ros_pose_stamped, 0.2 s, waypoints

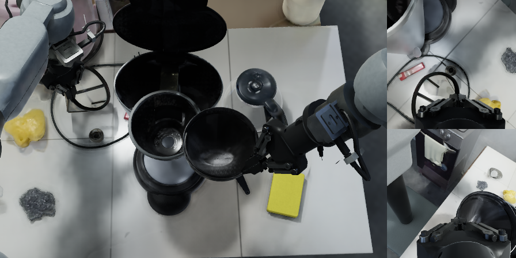R 353 -87 399, -14 56 -81, 81 54 23, 2. L 597 265 165, -16 2 -99, -65 75 12, 3. Camera 121 4 1244, 35 -1 -94, -3 -100 0
right_pose: {position: {x: 0.3529, y: -0.0870, z: 0.3989}, orientation: {x: -0.421, y: -0.854, z: -0.231, w: 0.198}}
right_gripper: {position: 0.0022}
left_pose: {position: {x: 0.5969, y: 0.2654, z: 0.1651}, orientation: {x: 0.352, y: -0.932, z: -0.039, w: 0.072}}
left_gripper: {position: 0.0033}

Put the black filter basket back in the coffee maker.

right_pose: {position: {x: 0.3712, y: -0.0640, z: 0.4103}, orientation: {x: -0.422, y: -0.854, z: -0.229, w: 0.198}}
right_gripper: {position: 0.0000}
left_pose: {position: {x: 0.5978, y: 0.2673, z: 0.1664}, orientation: {x: 0.352, y: -0.933, z: -0.041, w: 0.069}}
left_gripper: {position: 0.0000}
